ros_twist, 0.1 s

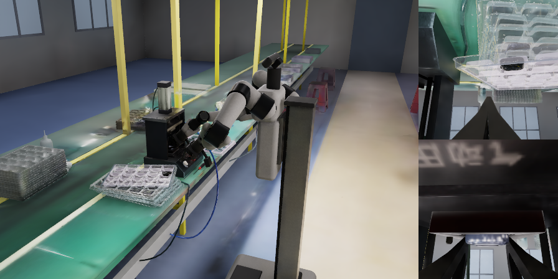R 562 -111 119, 71 -3 -70, 4 100 0, 38. L 384 99 152, 70 6 -71, -9 100 0, 0. Camera -353 1619 867, 35 -87 -34, -93 -37 0

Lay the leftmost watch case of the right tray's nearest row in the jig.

right_twist: {linear: {x: 0.000, y: 0.000, z: 0.000}, angular: {x: 0.02, y: -0.01, z: 0.01}}
right_gripper: {position: 0.051}
left_twist: {linear: {x: 0.000, y: 0.000, z: 0.000}, angular: {x: 0.00, y: 0.00, z: 0.00}}
left_gripper: {position: 0.000}
